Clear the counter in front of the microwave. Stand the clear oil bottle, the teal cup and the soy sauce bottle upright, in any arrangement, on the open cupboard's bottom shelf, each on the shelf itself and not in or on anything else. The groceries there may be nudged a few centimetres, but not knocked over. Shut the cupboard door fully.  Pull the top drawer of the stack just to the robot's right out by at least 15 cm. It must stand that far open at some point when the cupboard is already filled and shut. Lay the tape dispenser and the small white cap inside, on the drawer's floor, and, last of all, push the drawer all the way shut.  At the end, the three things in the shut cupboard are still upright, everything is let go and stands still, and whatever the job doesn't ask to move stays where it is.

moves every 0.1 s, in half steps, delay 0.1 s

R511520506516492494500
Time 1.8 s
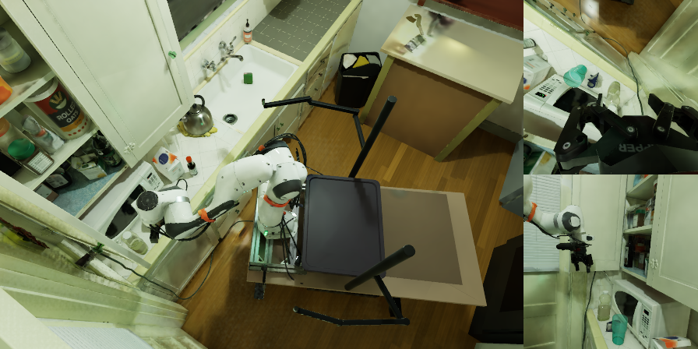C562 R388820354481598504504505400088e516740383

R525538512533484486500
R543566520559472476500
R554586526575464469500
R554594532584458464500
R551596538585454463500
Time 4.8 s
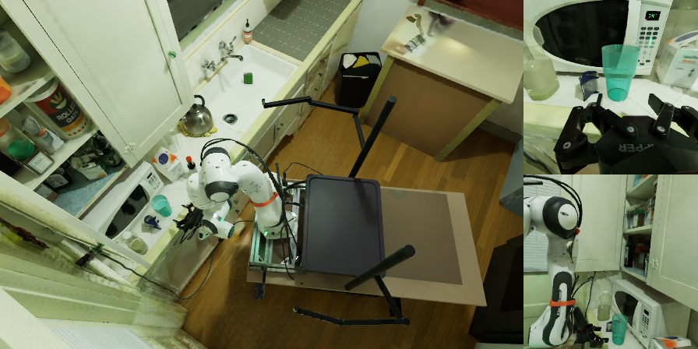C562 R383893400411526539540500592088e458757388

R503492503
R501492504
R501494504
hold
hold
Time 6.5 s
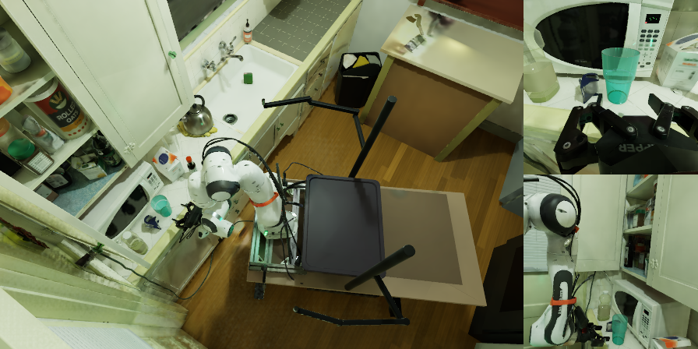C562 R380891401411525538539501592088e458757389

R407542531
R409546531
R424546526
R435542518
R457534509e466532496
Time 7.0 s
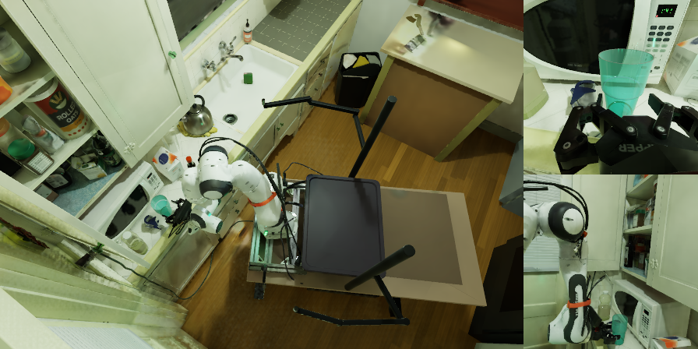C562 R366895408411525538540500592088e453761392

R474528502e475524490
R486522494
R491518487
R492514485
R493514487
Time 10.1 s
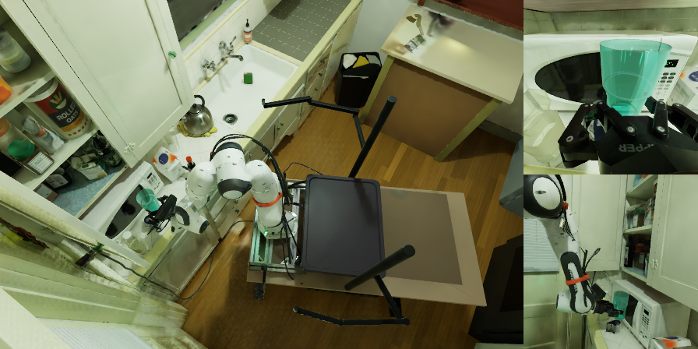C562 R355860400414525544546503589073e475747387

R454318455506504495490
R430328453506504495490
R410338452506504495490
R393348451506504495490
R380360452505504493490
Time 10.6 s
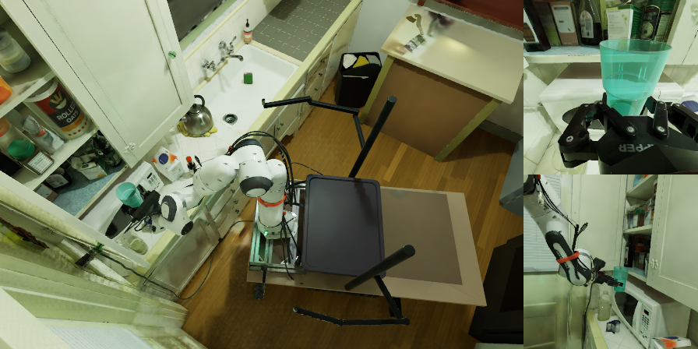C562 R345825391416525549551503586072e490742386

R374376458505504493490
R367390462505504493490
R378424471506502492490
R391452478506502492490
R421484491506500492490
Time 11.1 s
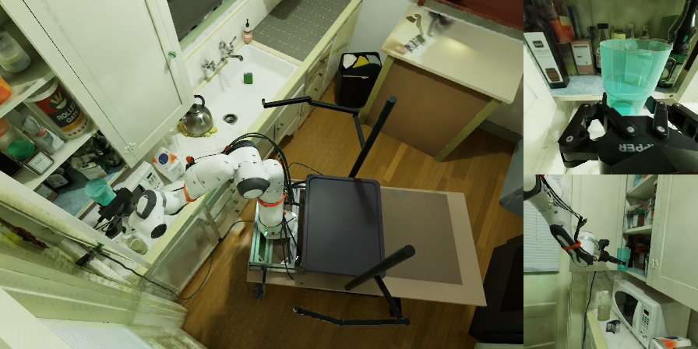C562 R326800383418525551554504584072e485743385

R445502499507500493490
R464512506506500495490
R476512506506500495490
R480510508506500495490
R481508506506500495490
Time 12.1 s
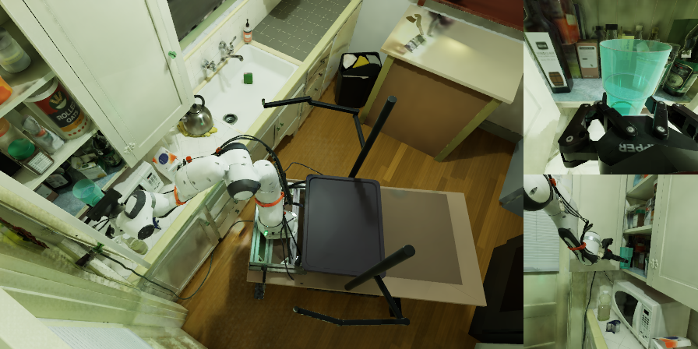C562 R320802383418526552554500584072e478746385

hold
R503498497
R503498497
hold
R504498502
R503498503
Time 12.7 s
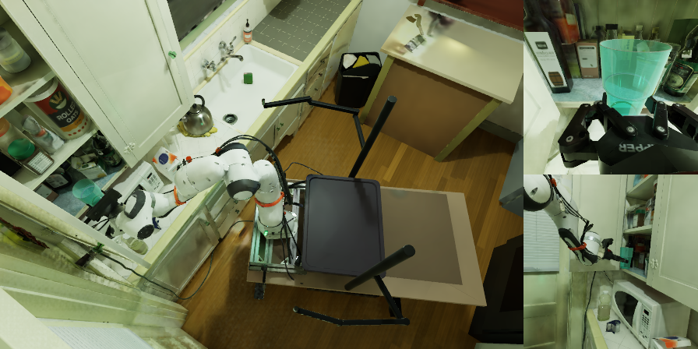C562 R320801383418526552553500585072e478746385

R503498503
R503498500
hold
hold
hold
R504498502
R503498503
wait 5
R480504508
R454506515
R421510523
R390514528
R369520528
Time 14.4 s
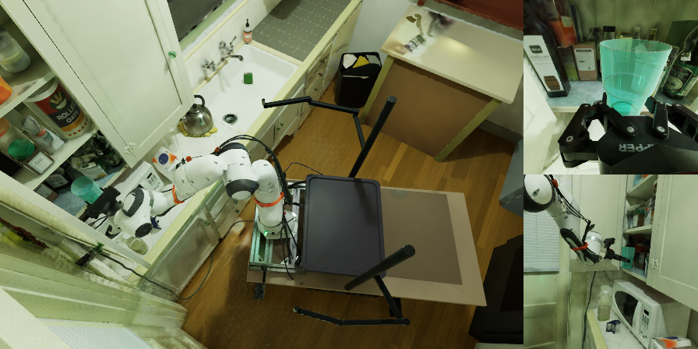C562 R314800388419525553555500583072e472749386

R356526526
R359526526
R367526527
R381524527
R393522525
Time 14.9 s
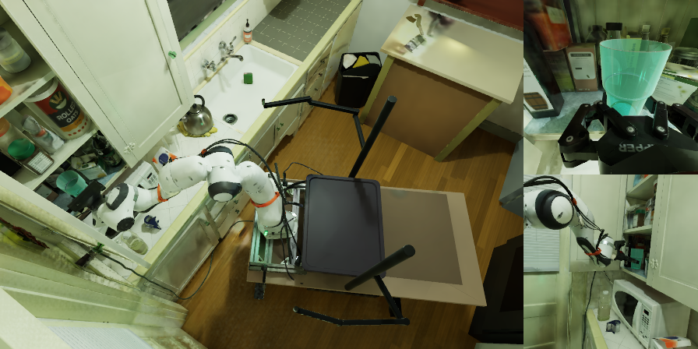C562 R297803395420526554556500583072e459756387

R414524516
R433528507
R451532496
R462534491
R471526489
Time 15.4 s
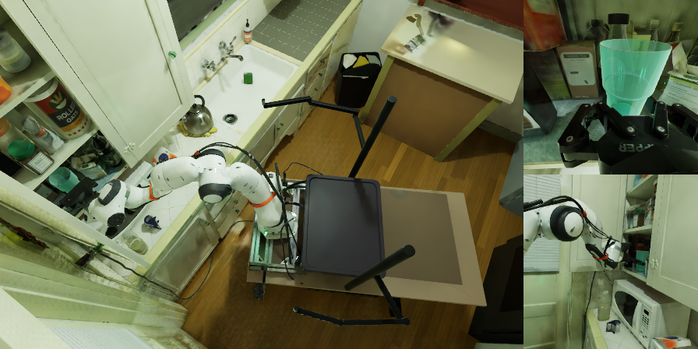C562 R289806398420526554556501583072e452762389

R476520489
R479514489
R479510489
R479510489
R479512489
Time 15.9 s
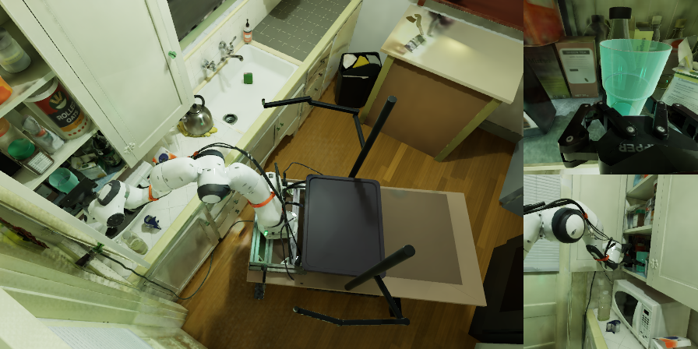C562 R288807398419526553555501583072e450764389

R482512492
R486508494
R492504494
R497504494
R499504496
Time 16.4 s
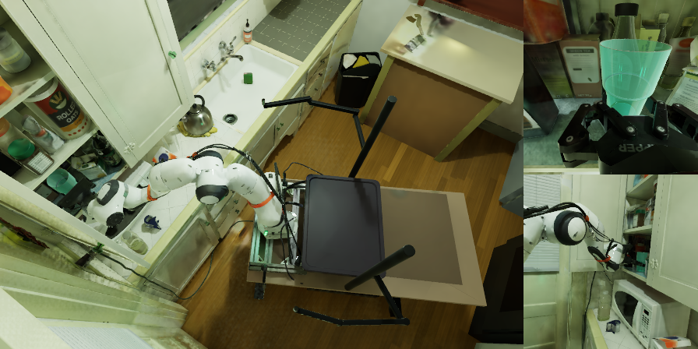C562 R285808397418526552554500584072e449765389

R503504497
R503504500
R503504500
R503504500
R503504500
R503504500
R503504500
R503504500
R503504500
R503504500500502500516
R504504499500502500516
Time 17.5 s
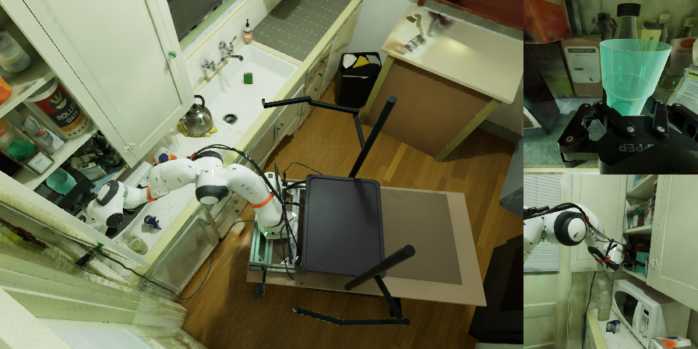C562 R285808397418526551553500585075e449765388

R529502484500502500516
R555496468500502500510
R597486460
R636476462501506504500
R671480506504514504500
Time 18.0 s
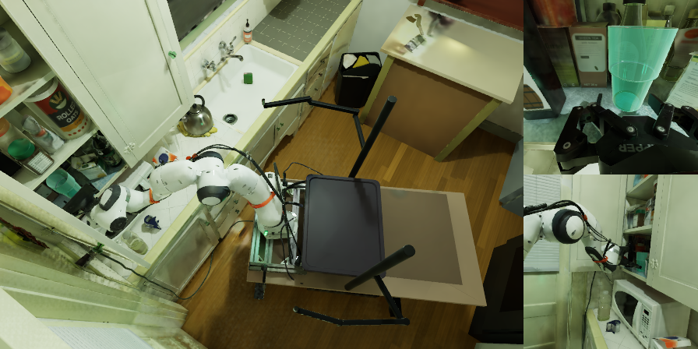C562 R294813390418527551553500585088e456760387

R695490550504518504500
R705504591505522506500
R709516615505524506500
R705532624504524507500
R700542621504524507500
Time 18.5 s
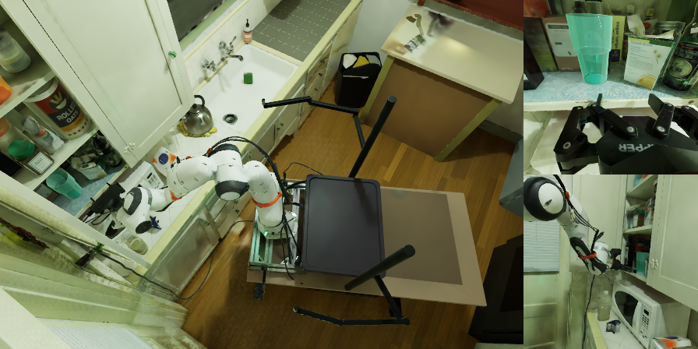C562 R325820404425525561562498578088e472748387

R686560612505522509500
R675570603507522510500
R663580598507522510500
R653584593507522510500
R647580593507520510500
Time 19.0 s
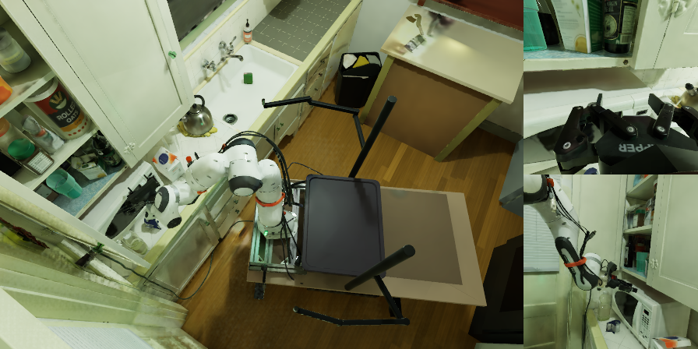C562 R352839422433523570572498569088e482744389

R645576593507520510500
R645572593508520512500
R643570594508520512500
R639574592508518512500
R635578594507518510500
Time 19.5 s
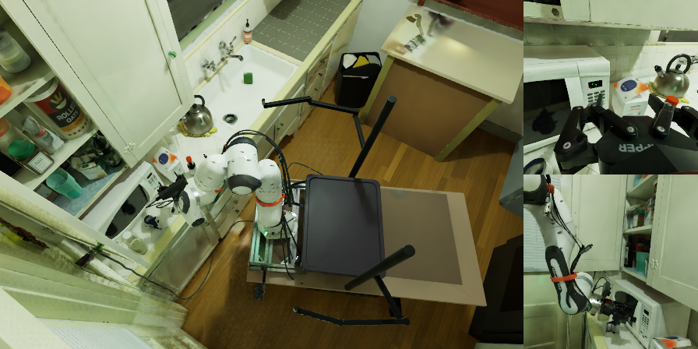C562 R383861441444520580581497558088e479745391

R625576589507518510500
R615574587507516510500
R586556570507512510500
R564542558507510510500
R530518535505506509500
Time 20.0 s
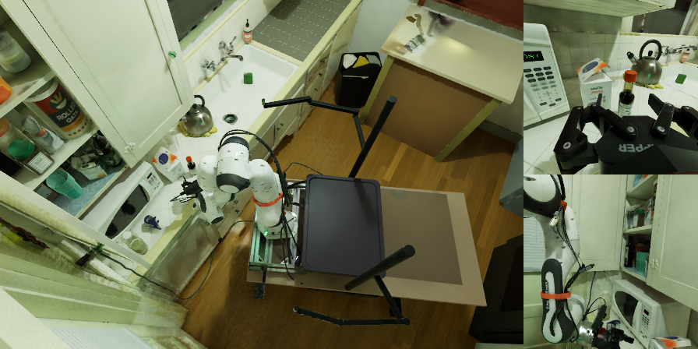C562 R405877454452517586587498549088e471749393

R505498520504502507500
R491484511504500507500
R485476511504500507500
R485474511504500507500
R485474511504500507500
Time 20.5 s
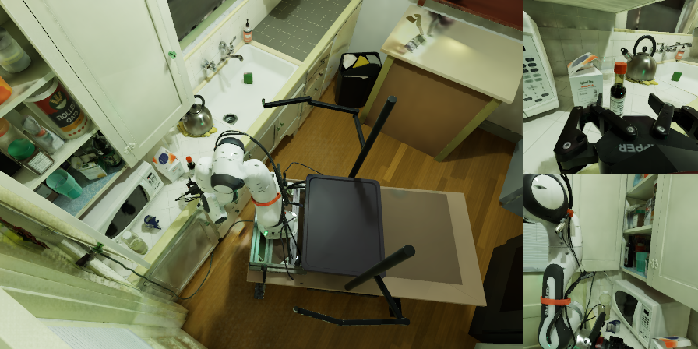C562 R407878455452517586587498549088e468750394

R485478508503500506500
R491484505
R493488501
R497492497
R499496496
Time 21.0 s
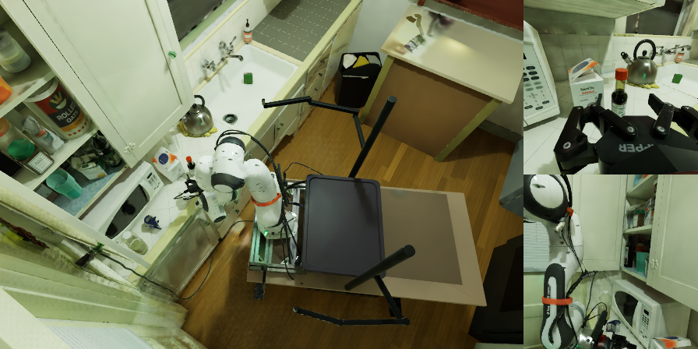C562 R405876456452514586587500549088e468750394

R502500496
R503502497
R504502499
R504502499
R504502499
R504502499
hold
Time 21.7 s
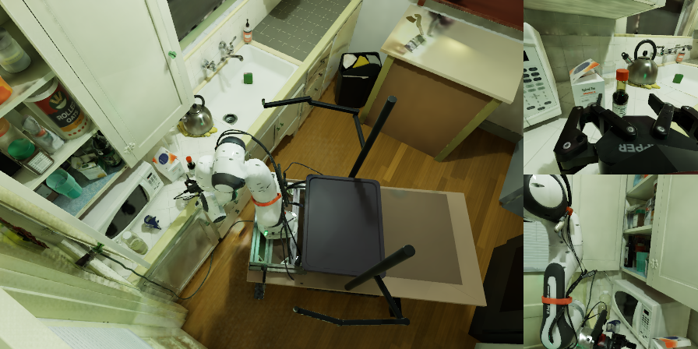C562 R405876456452514586587500549088e469750394

hold
hold
hold
R486502526500500500468
R472506553501500501468
R458512579500500500471
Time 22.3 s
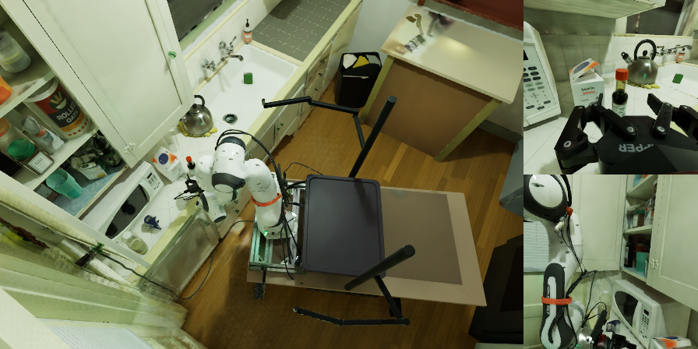C562 R404875457451514586587500549076e468750396

R448520597500500500480
R449530590497502497489
R454536577
R465536548
R475532526
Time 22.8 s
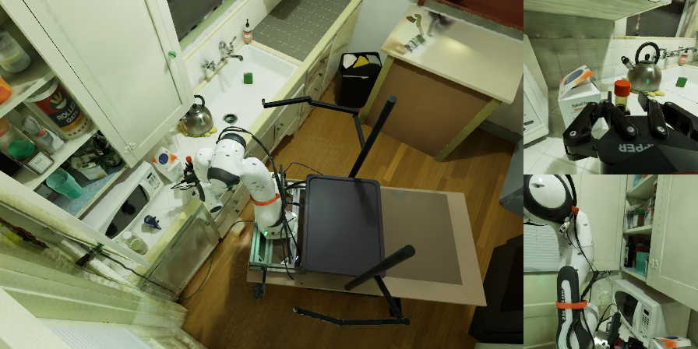C562 R398875472452512587587501549056e466752400

R482528513
R485526508
R488522508
R488522508
R491518508
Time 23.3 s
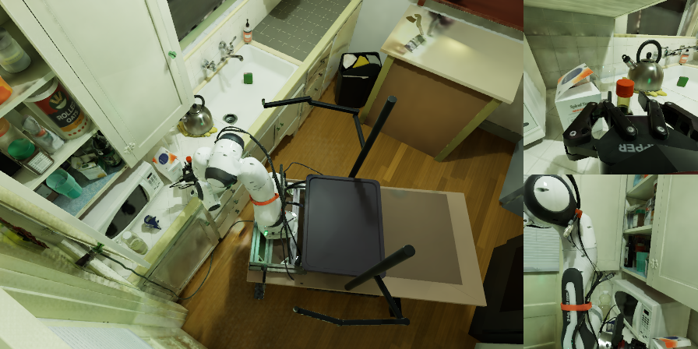C562 R396877472452513586587501549056e464754401

R494514505
R496508501
R497502497
R499498496
R499496496
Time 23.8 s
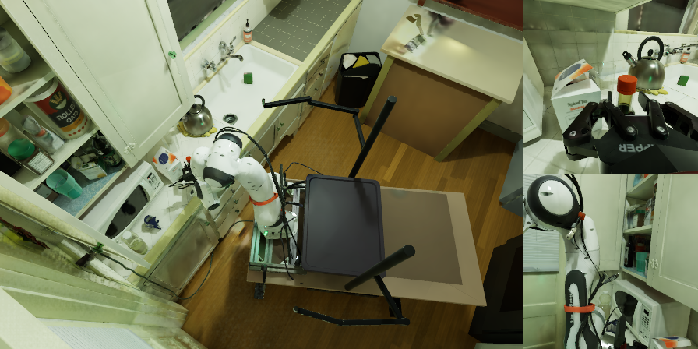C562 R395879473452515586587500549056e462755402

R500496497
R501496499
R503496500
R503496500
R503496500
R501496499
R501496499
R503496497501500501460
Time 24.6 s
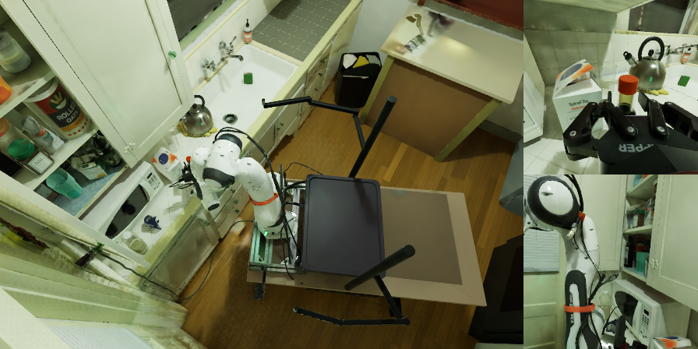C562 R395879473452514586587500549054e462755402

R503496497501500501460
R503496497501500501460
R503496497501500501460
R503496500501500501466
R503496500501500501467
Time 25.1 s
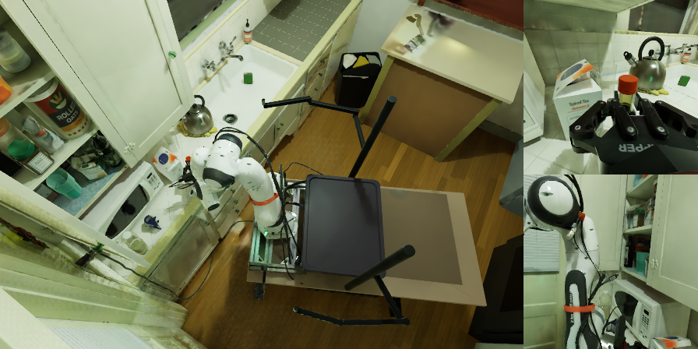C562 R395879473451514586587500549033e463754401

R502466493501500501467
R500438489501498501467
R487398453501494501490
R474368418500490500490
R464348384500486500490
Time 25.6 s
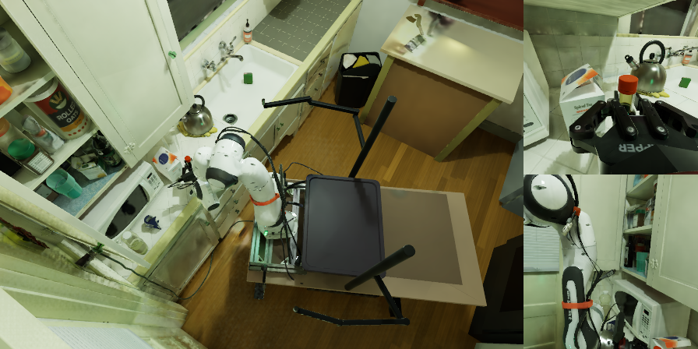C562 R393871469449514585586500551033e470750399

R459340361500482500490
R454338355501480501490
R450340359503480500490
R436344371503480500490
R425346382503480500490
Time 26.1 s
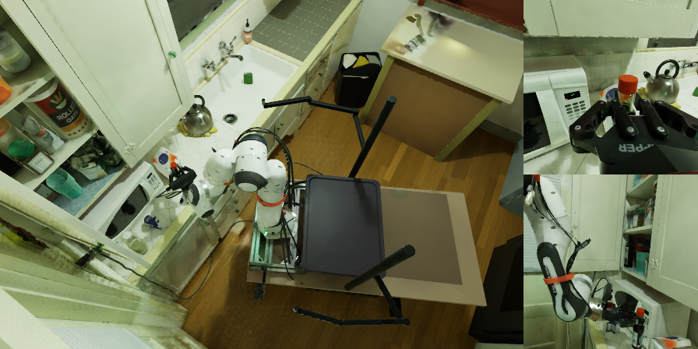C562 R382845442439514578578500562033e493741391

R407350393501482499490
R391352399501482499490
R377354404501482499490
R368356406501482499490
R364360408501482499490
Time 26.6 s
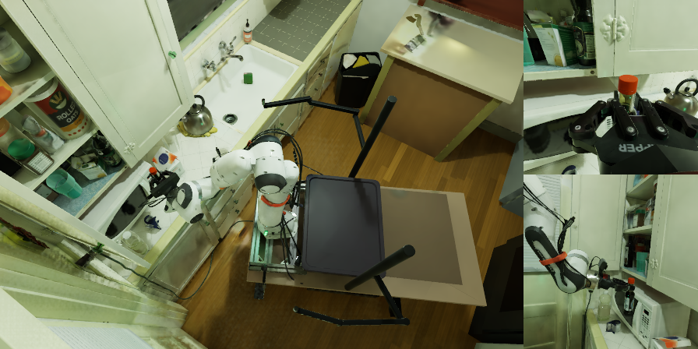C562 R365820422429514569570500572033e505740389

R360364406501482499490
R356368404501480499490
R351374406501480499490
R351384411500482497490
R352390416500484497490
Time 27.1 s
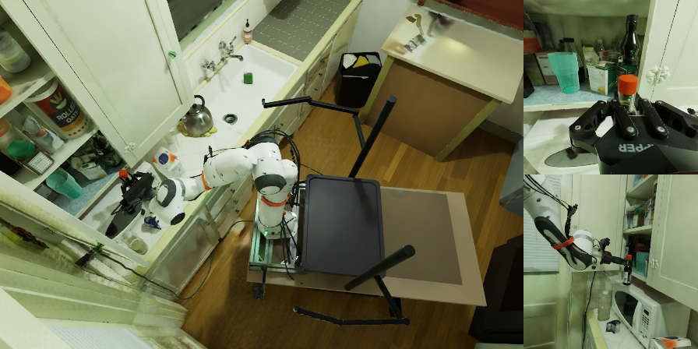C562 R344794404420513559560500580033e502740388

R371414431500486497490
R388434443500488497490
R418464467500494497490
R441486483
R459498491
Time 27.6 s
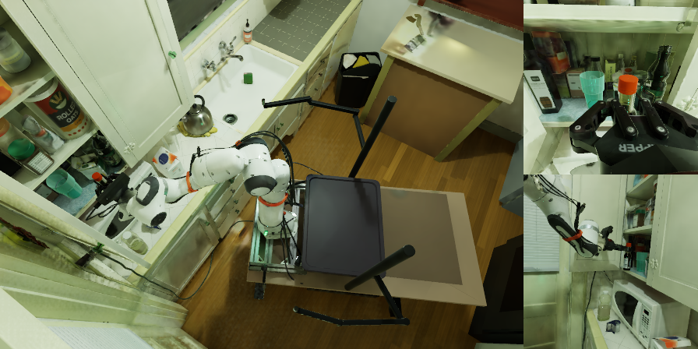C562 R330781394417513554554500584033e494741387

R468502494
R473500495
R475498496
R478498496
R483500499
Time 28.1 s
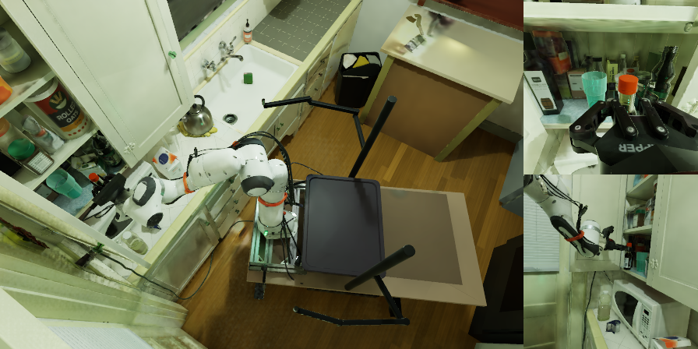C562 R327781393417514554554500584033e491741387

R490502501
R497502503
hold
R504498504
R504498502
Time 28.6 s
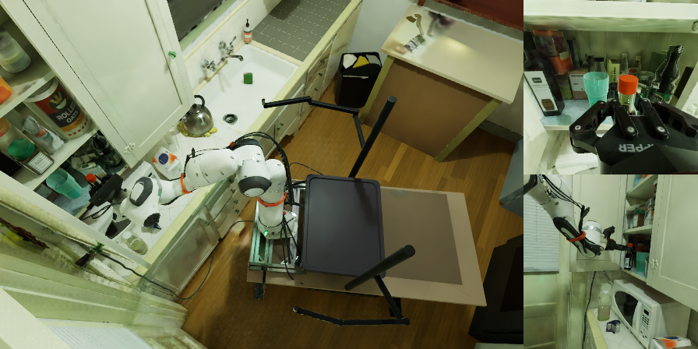C562 R326782394417514554554499584033e489742387

R504498502
R506498500
R506498500
R506498500
R506498500
R504498502
R478504506
R451510512
R423516522
R398522528
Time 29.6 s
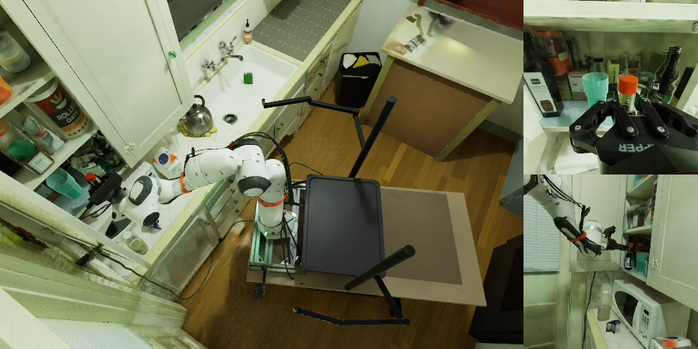C562 R324781395417514554554500584033e486743387

R390526533
R389524539
R409526531
R428524522
R449526509
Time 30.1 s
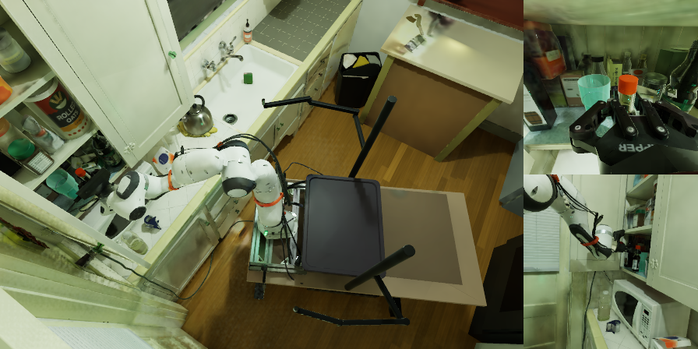C562 R310785402418516555555500583033e475747388

R465526500
R475518496
R480512496
R483506496
R485504495
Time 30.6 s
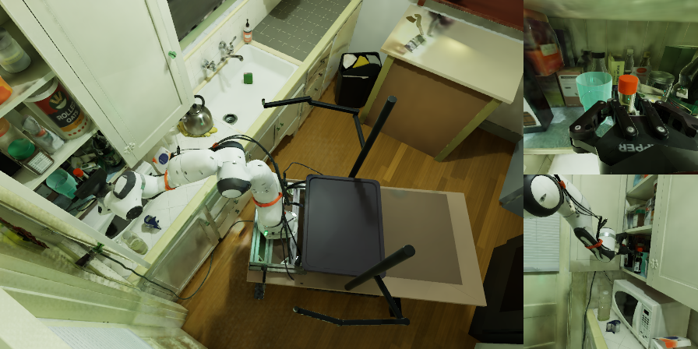C562 R307788403418516554555499584033e471749389

R485506495
R486508497
R489506497
R494504497
R499504496
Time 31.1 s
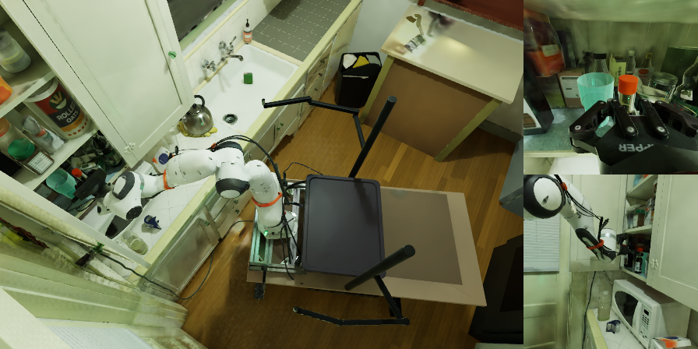C562 R305788403417514554554499584033e470749389

R500504497
R501504499
R503504500
R503504500
R503504500
R503504500
R503504500
R503504500
R503504500
R503504500500500500537
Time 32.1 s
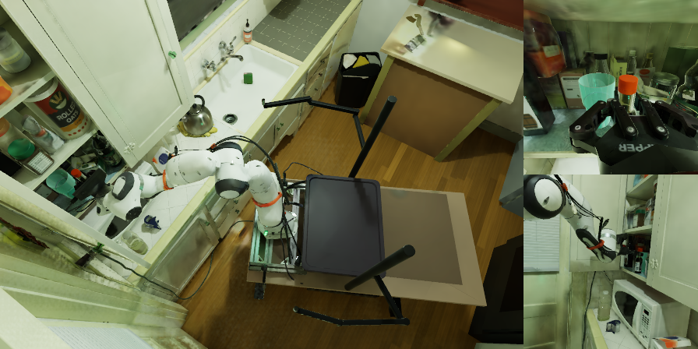C562 R305788402417514554554500584033e469749388

R503504500500500500537
R529502484500500500537
R552500468500500500529
R593510450500498500521
R626514439501500501512
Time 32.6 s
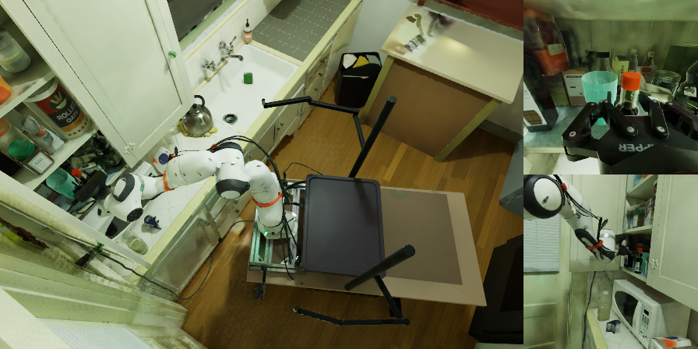C562 R307790398416515552553500585066e472748388

R645554446503496503500
R652592456504492504500
R651628473504488504500
R646648485505486506500
R645650489505486506500
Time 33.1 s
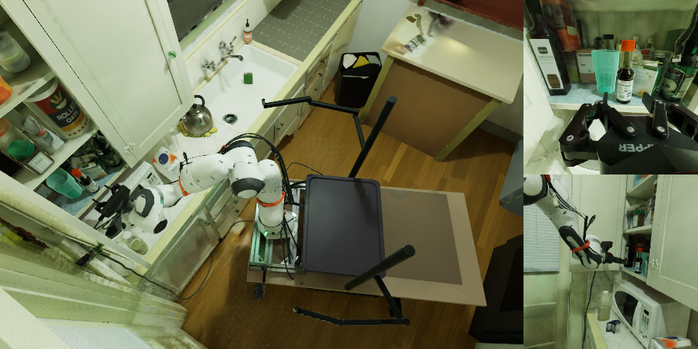C562 R331812387411513544545500589070e484743386

R641646488505486509500
R630636465504484510500
R620630442505482512500
R595616405505480512500
R569610377505480512500
